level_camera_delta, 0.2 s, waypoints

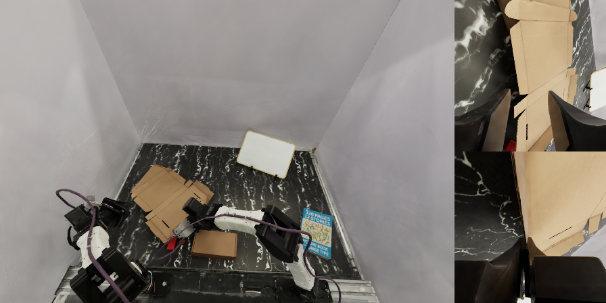R -109 838 386, -41 84 37, -63 -55 55, 2. L -406 767 367, 3 56 83, 45 -75 49, 43. Camera 887, 2 73 68, 100 -3 0

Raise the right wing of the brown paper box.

R516501495497499496499 L497517507509495496501
